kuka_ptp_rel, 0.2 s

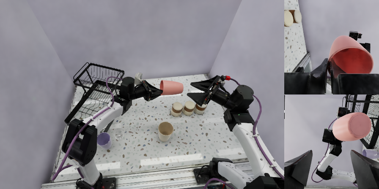R joints -10 57 47 12 -53 88, 300 -197 377, 73 68 2, 6 -3 -100, 75. L joints -31 102 76 16 37 -81, 365 -70 297, 35 -93 -15, 1 -15 99, 5. Camera -108 56 873, 63 -3 -78, -9 -100 -3

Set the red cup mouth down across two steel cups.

R: PTP_REL {A1 -0.03, A2 0.07, A3 -0.16, A4 0.02, A5 -0.44, A6 0.17}
R: GRIP(75.2)
L: PTP_REL {A1 -0.23, A2 0.29, A3 -1.90, A4 4.21, A5 -0.55, A6 -3.26}
L: GRIP(0.0)
